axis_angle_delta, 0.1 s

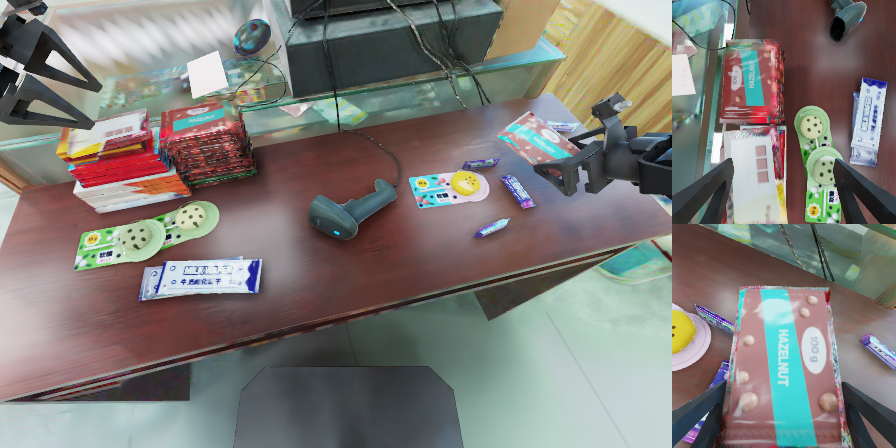R 601 -378 74, 71 34 -62, 55 -81 19, 86. L 564 363 222, 15 -56 -82, -97 -25 0, 76. Base. Camera 218 28 483, 51 0 -86, 0 -100 0

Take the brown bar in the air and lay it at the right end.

right position: 0.7 -2.6 -1.7; rotation: 0.43 0.70 -0.56 8.8; gripper: 7.5
left position: 0.5 5.0 -0.7; rotation: -0.08 0.05 1.00 3.1; gripper: 8.2
base: 0.0 0.0 0.0
